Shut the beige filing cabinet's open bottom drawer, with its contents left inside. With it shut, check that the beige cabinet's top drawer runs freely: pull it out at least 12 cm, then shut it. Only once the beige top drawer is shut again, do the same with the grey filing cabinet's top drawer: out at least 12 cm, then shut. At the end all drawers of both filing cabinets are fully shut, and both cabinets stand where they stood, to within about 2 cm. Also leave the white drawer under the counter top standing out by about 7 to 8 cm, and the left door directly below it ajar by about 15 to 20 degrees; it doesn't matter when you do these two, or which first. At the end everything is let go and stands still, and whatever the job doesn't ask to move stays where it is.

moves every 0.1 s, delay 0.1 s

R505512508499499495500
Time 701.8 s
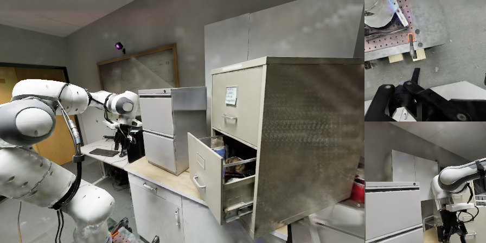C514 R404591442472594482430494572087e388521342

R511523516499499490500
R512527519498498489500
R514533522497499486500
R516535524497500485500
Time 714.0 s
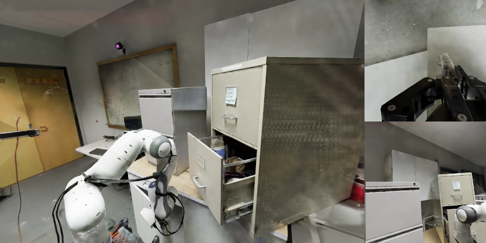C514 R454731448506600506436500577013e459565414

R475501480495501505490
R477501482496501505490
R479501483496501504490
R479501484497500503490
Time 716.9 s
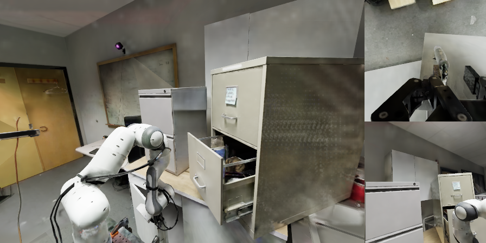C514 R446717448502600503428499570039e446552416

R488433505499478484500
R489443503498478482500
R489451503497478482500
R489460506497479481500
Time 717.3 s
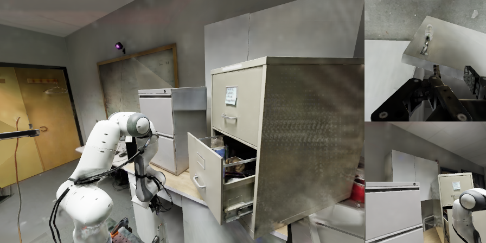C514 R443701455515599507415509552039e433538411

R489465508497479481500
R489470509498479481500
R489473511498478480500
R490476512499478480500
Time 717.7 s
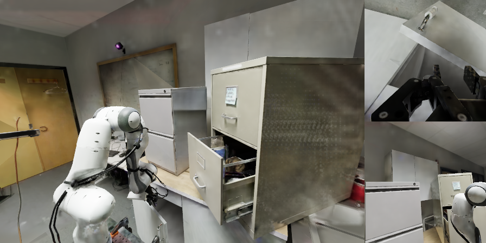C514 R439693462528595511408523533039e424532408

R490478514499478479500
R490480515499478479500
R490482518500479479500
R489484521500479479500
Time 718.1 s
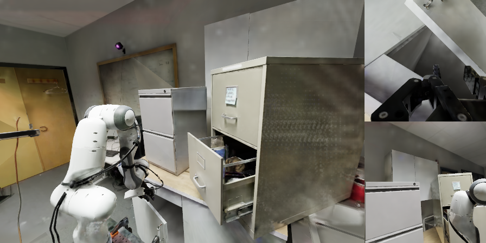C514 R435690467539591517408537515039e418531407

R489486524501479478500
R488489525501478478500
R487492526500478479500
R486496527500479479500
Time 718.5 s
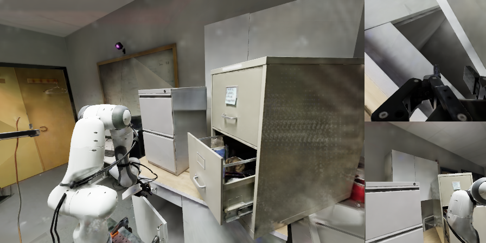C514 R430686475552581528417555495039e412531409

R485499528500479479500
R483502529500479479500
R481504530500479479500
R480505531500479479500
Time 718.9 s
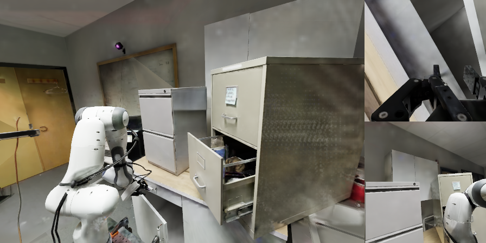C514 R425685482558572538429568481039e407533413

R479505532500479479500
R479506530500480480500
R481505528500482482500
R483504524500485485500
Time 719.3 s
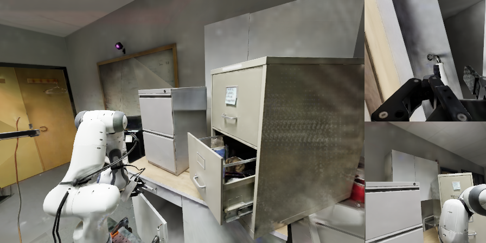C514 R419687491562560550450580466039e402539420

R489502517500490489500
R491501515501491491500
R492499513501492492500
R492499512501492492500
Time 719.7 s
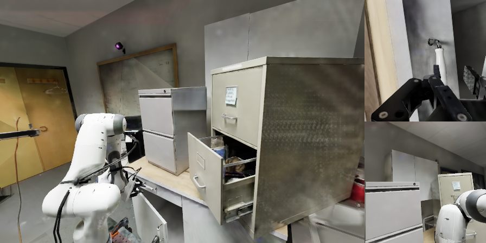C514 R416689495562556554459583462039e400542423

R491499511501493492500
R491499511502493492500
R491499511502493493500
R491499511502493493500
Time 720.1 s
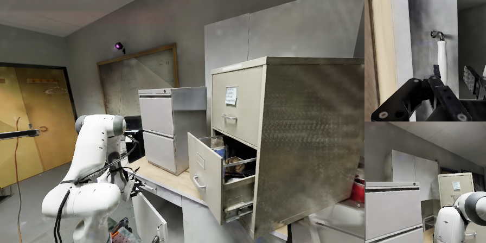C514 R414689498562553558466585459039e398544425

R493498508502494494500
R495497506502496495500
R497497504502497497500
R498496504502497497500
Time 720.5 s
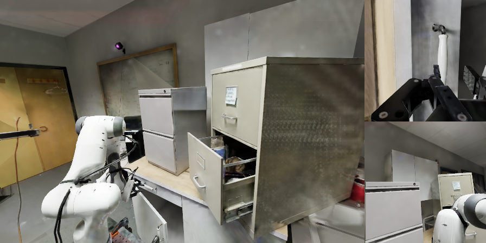C514 R413690499562552559470585457039e397545426

R498496503502498497500
R498496503502498497500
R498497502502498498500
R497498501
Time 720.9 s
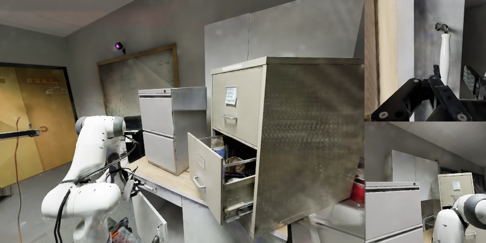C514 R413689500562550561472586458039e397546426

R498499500
hold
hold
hold
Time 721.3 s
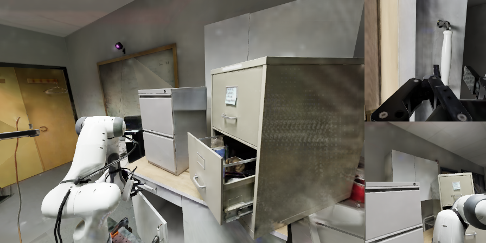C514 R412689500562549562473587458039e397546426

R501500498
R501500498
R501500498
R501500498
R501500498
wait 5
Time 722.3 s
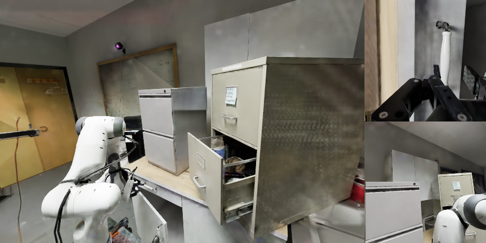C514 R412689500562549562473587458039e397546426

hold
R506503506
R512508512
R517512518
R519517521
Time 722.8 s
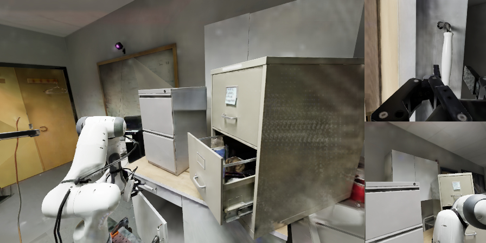C514 R413689501561549562473587459039e398546426

R517519521
R514520519
R511519517
R508517516
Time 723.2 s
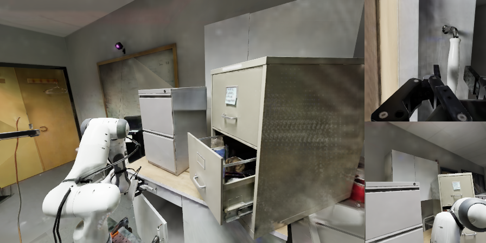C514 R419691505562547562474588460039e401549429

R506515514
R505514513
R505514512
R506514512
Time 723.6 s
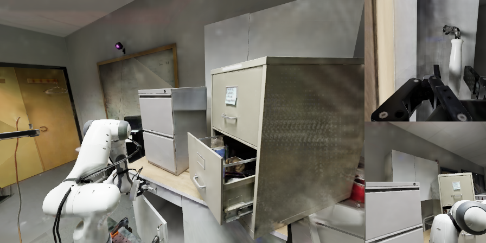C514 R421694508563547562474588460039e402552431

R506514511
R504512509
R502511507
R501509506
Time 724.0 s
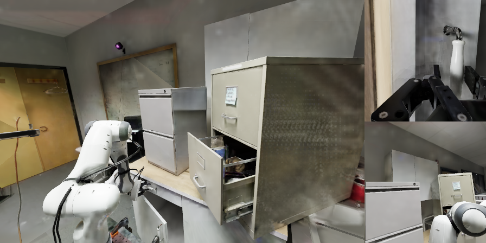C514 R423695509563547562474588460039e402553432

R500509506
R500508506
R500507505
R500505504
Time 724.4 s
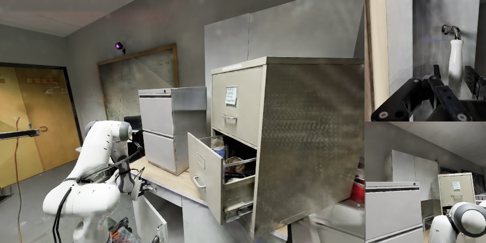C514 R423696510562549562472587459039e402554432

R499503502
R498501501
R498499500
R498498500
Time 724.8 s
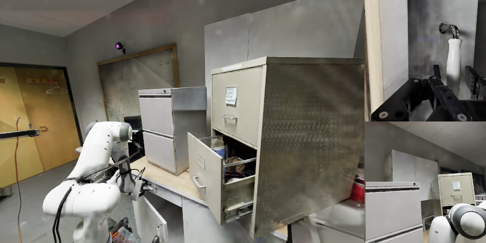C514 R423698511561549562472587459039e402555433

R500498500
R501498499
R502498499
R501498499
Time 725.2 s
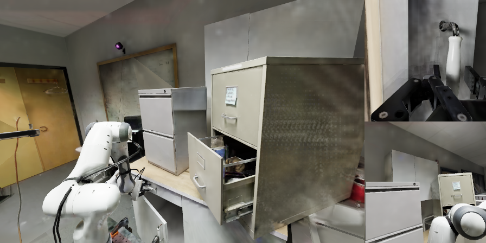C514 R422697511561549562473587458039e402555433

R501498499
R500498499
R500498499
R500498499500501500460
R500498499500501500460
R500498499500501500463
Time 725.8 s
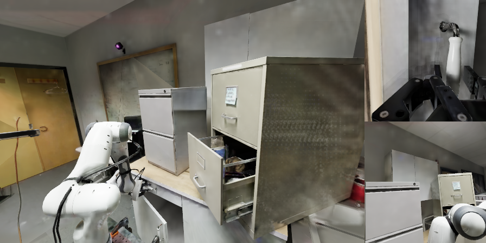C514 R422697511561549562473587458032e402555433

R500498499500501500472
R500498499500501500482
R500499499500500500487
R500499499500500500487
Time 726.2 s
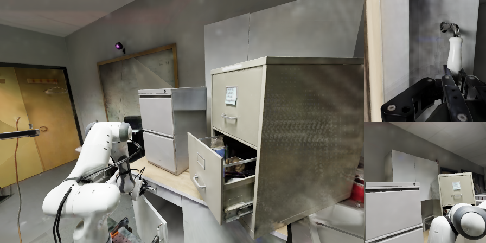C514 R423697511562549562473587458013e402555433

R500499499500500500487
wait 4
R498499496
R496499493
R491499486
R486499478
R482499471
R480499468
R481499470
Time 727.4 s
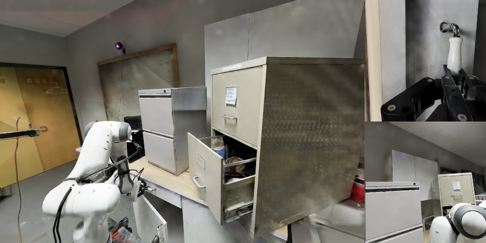C514 R420697507562549561473586458013e401554432

R483499473
R485499476
R487499480
R489499482
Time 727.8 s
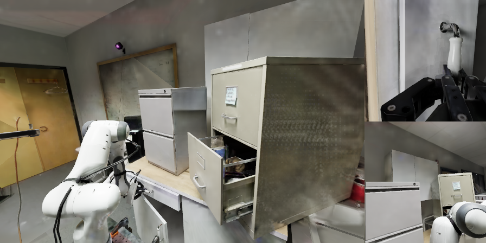C514 R417697502562550561473586458013e399553431

R491499485
R491498485
R491498485
R490498484
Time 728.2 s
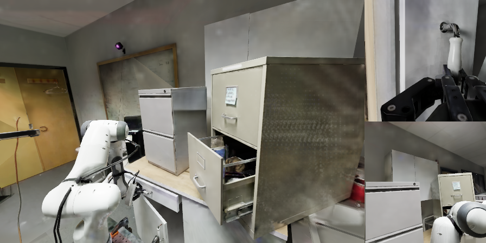C514 R415697499562550561473586457013e398552431

R492498486
R493498489
R495498491
R496498492
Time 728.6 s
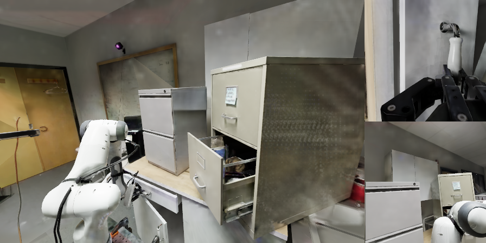C514 R414697498562550561473586457013e398552430

R496498493
R496498493
R496498493
R498498495
R499498498
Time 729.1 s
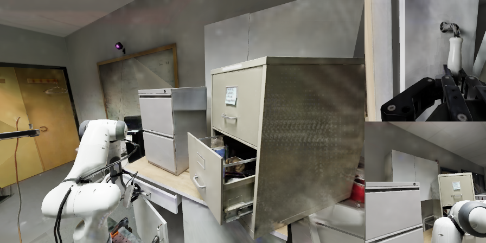C514 R413697496562550561473586457013e397551430

hold
R502498502
R503498503
R503498503
R503498503
R503498503
R503498503
R503498503
R503498503
R501499501500500500526
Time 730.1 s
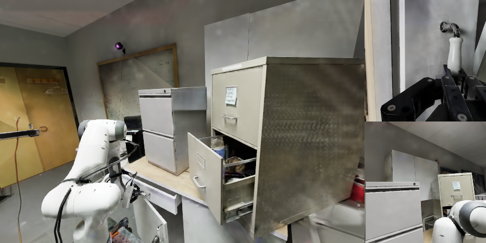C514 R412697495562549561473586458013e396551430

R499499499500500500526
R496492492500501500526
R491488484498502501518
R494477474495505504509
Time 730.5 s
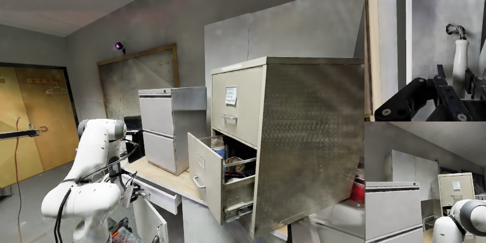C514 R413694495563547562474588460038e396548427

R500466467493508505500
R512455464490510506500
R522449463488511508500
R530446463487511509500
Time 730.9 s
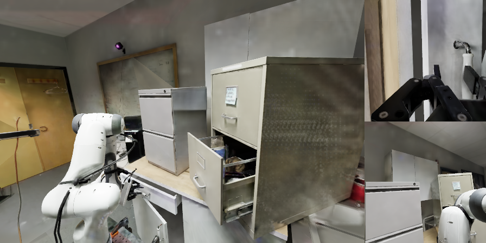C514 R417682486568551553467586461039e398538417

R533445464487511509500
R534445465488510509500
R533446466489509510500
R533447467490508510495
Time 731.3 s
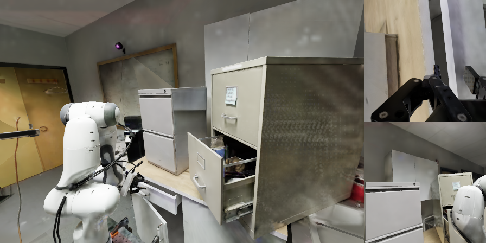C514 R430665475572559538456580459039e403524397

R534447469491507510495
R534447470493506510490
R533447472494505510494
R533447472495504510489
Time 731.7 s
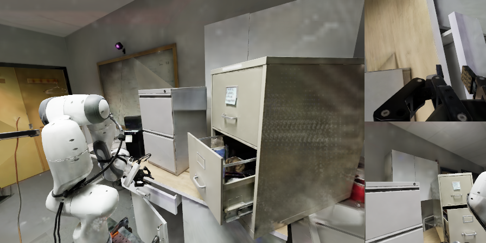C514 R445650464572565525447575460028e403518374

R533446473496504509494
R534446474497503509490
R534446475498502509495
R535446475499501508490
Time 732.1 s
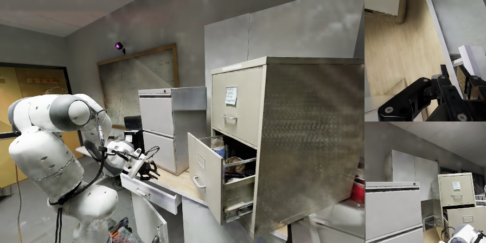C514 R456637454571569515440570462019e401517354

R537445475499501507494
R539444473500501506489
R540443473500501505494
R541443472501500505490
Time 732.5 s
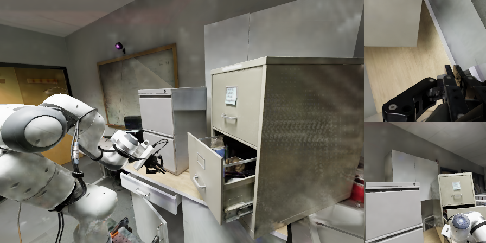C514 R470621442567573509433566466004e397523333

R541443472501500505495
R543442472502499504495
R545440472502499503500
R547440472503498503500
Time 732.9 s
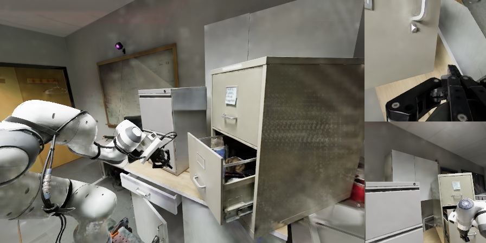C514 R482607430565575507429564470000e394531319

R548440471504498503500e497519475
R548441472505497502500e499517479
R548441472506497501500
R544446476506496500500
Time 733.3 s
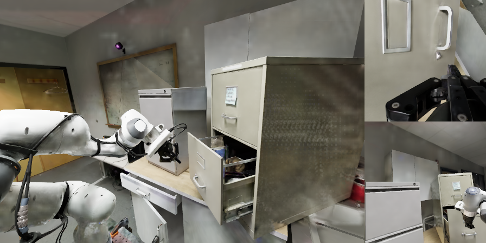C514 R494593419564576509428564474000e391537311

R542450479506495500500
R538456486507494499500
R536460492508493499500
R535468502507494497500
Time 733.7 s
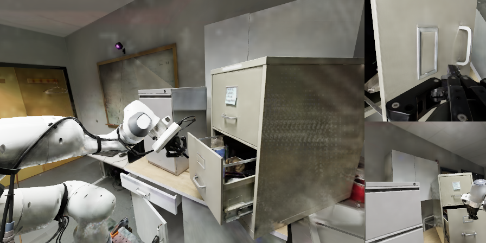C514 R503584411564575515428566478000e390542306

R536475510506494495500
R537481515504495493500
R540483517502496492500
R545485519501497491500
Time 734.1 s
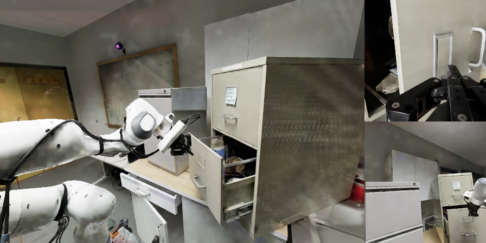C514 R509581411566572521431569479000e392542306

R549485520501498491500
R556485522502499490500
R562485524503499489500
R567485525503499488500
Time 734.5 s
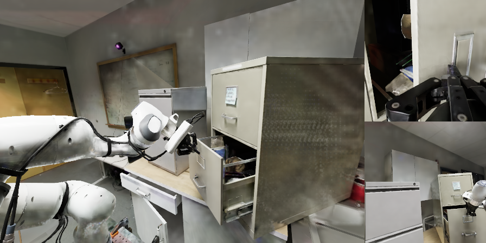C514 R517581414570567523436574480000e395537310

R572485527503499487500
R576485529502500486500
R564485525500500489500
R566484525500500488500
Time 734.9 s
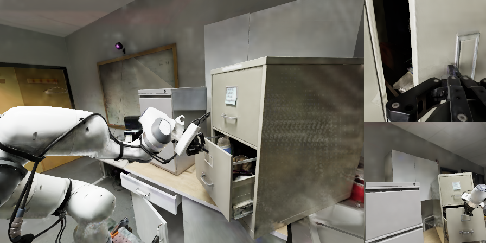C514 R527581417575560527442580484000e399531317

R568484526500500488500
R572484528501499486500
R570484527500499487500
R567483526499499488500
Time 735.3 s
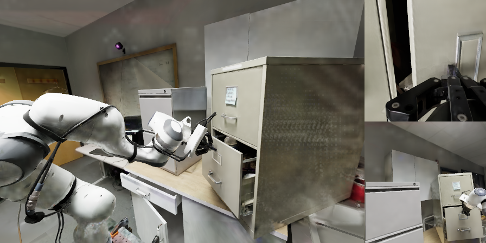C514 R540581421581552528449585487000e406524330

R561483524498499490500
R556483523498499492500
R551483521497499493500
R547483520497499494500
